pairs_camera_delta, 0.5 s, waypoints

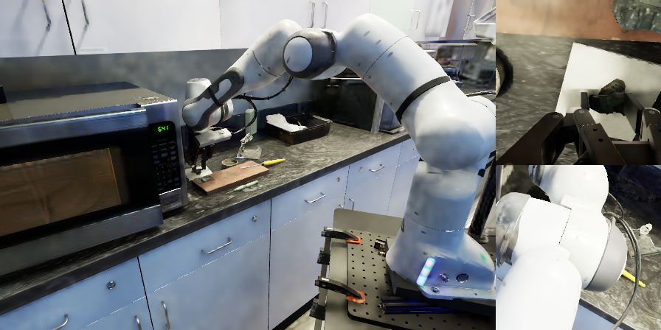R -193 12 1125, -8 86 50, -74 28 -61, 40. Camera 496, -1 -91 -41

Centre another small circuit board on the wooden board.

position x=+13 y=-22 z=-14 rotation rx=+0.1 ry=-5.7 rz=-2.4 grip=-40
